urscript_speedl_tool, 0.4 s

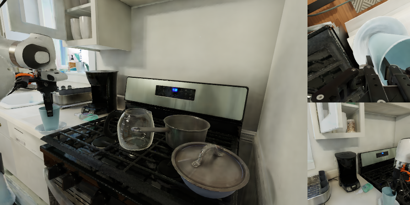R -489 234 691, -8 99 11, -54 -14 83, 18. Camera 350, 1 22 97, 100 -5 0

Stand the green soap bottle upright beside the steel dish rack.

speedl(in_tool([-0.002, 0.005, -0.069, 0.00, -0.01, 0.02]), a=5)
rq_move(114)
